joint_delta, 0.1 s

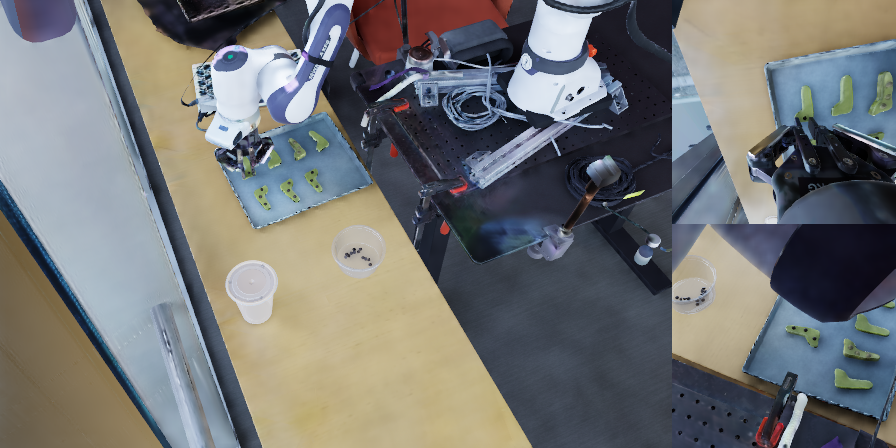R joints -29 64 18 -86 -29 146 -82, 659 -147 26, -1 0 -100, -100 7 1, 20. Camera 849 869 1241, -22 -54 -82, -93 38 0

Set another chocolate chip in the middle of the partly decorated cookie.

R493445509449506493511499
